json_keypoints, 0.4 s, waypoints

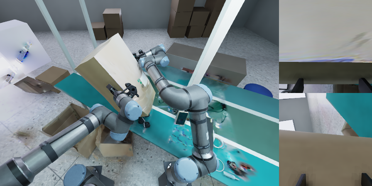R 721 15 419, -19 91 -36, -12 -39 -92, 88. L 422 100 434, 79 43 -43, -17 -52 -84, 88. Camera -92 -45 989, 66 -3 -75, -5 -100 -1
{"right": {"points": [743.6, -94.3, 462.4, 726.9, 36.0, 468.3, 714.5, -5.6, 369.8]}, "left": {"points": [326.3, 48.7, 485.6, 412.7, 72.2, 389.3, 430.5, 128.7, 479.2]}}

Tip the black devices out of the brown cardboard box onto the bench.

{"right": {"points": [739.6, -77.8, 496.6, 731.3, 53.1, 486.9, 711.4, 0.8, 395.0]}, "left": {"points": [337.4, 94.2, 518.3, 420.7, 99.4, 416.7, 446.0, 165.5, 497.8]}}
